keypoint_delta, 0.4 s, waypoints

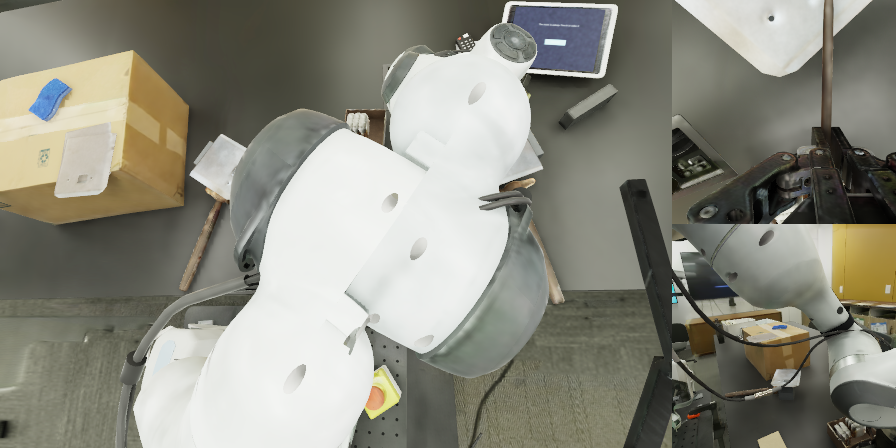R 85 787 427, -23 97 12, -49 0 -87, 10. Camera 954, -19 94 28, 98 20 0

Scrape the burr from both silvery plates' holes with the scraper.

R500501501493499491502498509
